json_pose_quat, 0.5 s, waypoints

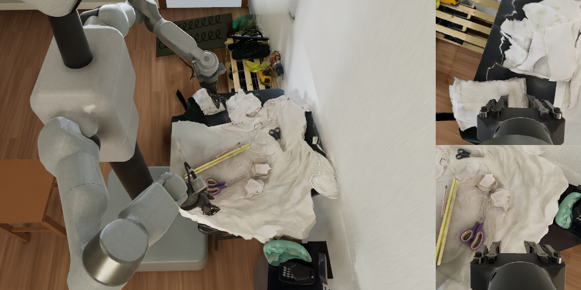R 346 -204 155, 41 22 -88, 47 -88 0, 46. L 355 341 43, 16 7 -98, 41 -91 0, 35. Camera 347 -623 1239, 1 52 -85, 100 -1 0
{"right": {"position": [0.346, -0.204, 0.155], "rotation": [0.060, -0.942, -0.234, -0.234], "gripper": 0.046}, "left": {"position": [0.355, 0.341, 0.043], "rotation": [0.017, -0.975, -0.206, -0.085], "gripper": 0.035}}

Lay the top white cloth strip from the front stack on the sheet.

{"right": {"gripper": 0.047}, "left": {"position": [0.358, 0.343, 0.037], "rotation": [0.018, -0.974, -0.207, -0.086], "gripper": 0.034}}
